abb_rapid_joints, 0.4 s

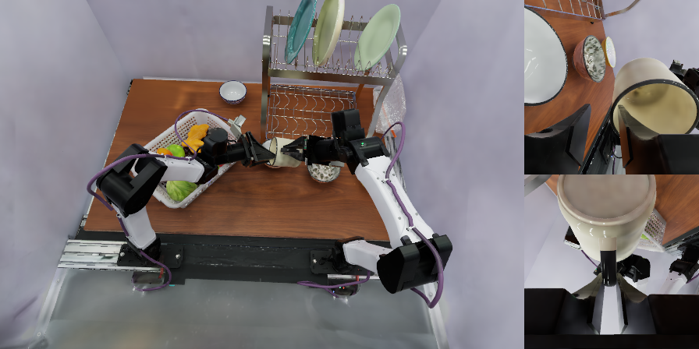R joints 16 69 65 -50 -29 109, 265 -113 255, 36 61 -71, -90 4 -43, 14. L joints -36 104 47 44 29 -64, 309 -63 148, 40 -90 -20, -22 -30 93, 32. Camera -158 -35 916, 46 0 -89, 3 -100 2
T_ROB_R: MoveAbsJ [15.8,68.7,64.8,-49.6,-29.3,109.3], vmax, fine, tool0;
T_ROB_R: g_MoveTo 14.0;
T_ROB_L: MoveAbsJ [-36.4,104.0,46.9,44.2,29.3,-64.3], vmax, fine, tool0;
T_ROB_L: g_MoveTo 31.8;

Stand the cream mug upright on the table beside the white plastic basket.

T_ROB_R: g_MoveTo 0.5;
T_ROB_L: MoveAbsJ [-37.2,105.2,48.7,46.1,28.9,-64.7], vmax, fine, tool0;
T_ROB_L: g_MoveTo 30.9;
